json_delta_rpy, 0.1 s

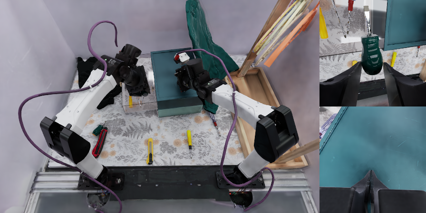R 412 -52 183, 73 44 -52, 53 -85 2, 0. L 324 104 233, 42 -25 -87, 14 -93 34, 35. Camera -129 21 853, 52 2 -85, -1 -100 -3

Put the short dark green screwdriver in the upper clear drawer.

{"left": {"position": {"x": 9.5, "y": 2.3, "z": -9.8}, "rotation": {"roll": -0.1, "pitch": -0.1, "yaw": -2.1}, "grip": 0.00}}
